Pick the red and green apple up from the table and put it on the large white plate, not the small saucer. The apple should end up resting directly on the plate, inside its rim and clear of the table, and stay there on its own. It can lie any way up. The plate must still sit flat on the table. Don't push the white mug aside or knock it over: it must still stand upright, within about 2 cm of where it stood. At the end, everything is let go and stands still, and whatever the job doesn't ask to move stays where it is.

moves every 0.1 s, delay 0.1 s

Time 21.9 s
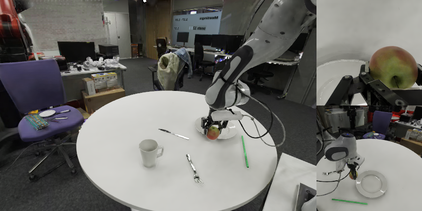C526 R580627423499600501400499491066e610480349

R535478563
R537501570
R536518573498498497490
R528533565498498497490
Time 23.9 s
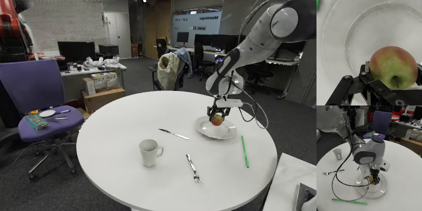C526 R596633458500600500400500491066e609494368

R500499498
R500499498
R500499498
R500499498
R500499498
R500499498
R500506500
R499513502
R499517502
R500519503
R501517505
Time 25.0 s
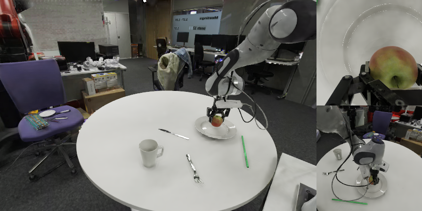C526 R596635456500600498400499492066e609494369

R501515508
R501511510503499500522
R500509510503499500522
R500504510503500500522
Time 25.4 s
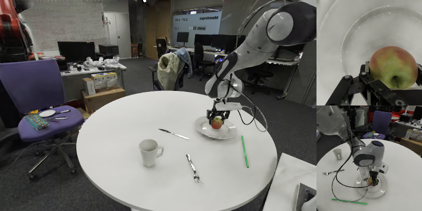C526 R596638456500600498400500491072e608496370

R500500509503500500515
R501486507502500500506
R502472504
R502450503
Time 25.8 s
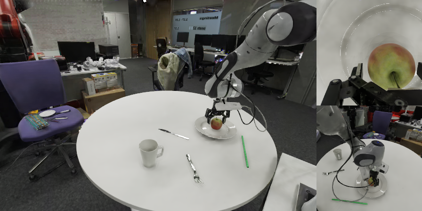C526 R595635458499600499400499491087e609493368

R504432500
R505443498
R504462495
R505484493501501497500
